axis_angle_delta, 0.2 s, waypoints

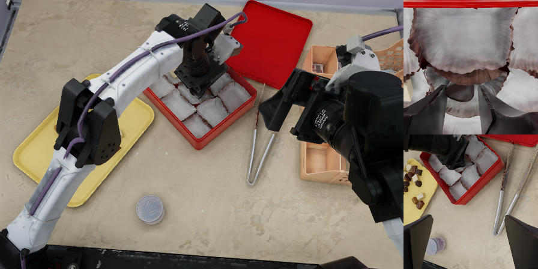R 282 -177 263, 76 34 -56, 8 -90 -43, 87. L 452 -2 22, 21 -20 -96, -71 -71 -1, 38. Camera -3 -43 808, 38 2 -92, 7 -100 1

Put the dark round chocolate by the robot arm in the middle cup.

right position: 0.0 0.0 0.0
left position: 0.5 -0.2 7.4; rotation: -0.58 -0.81 0.06 7.7; gripper: 3.8
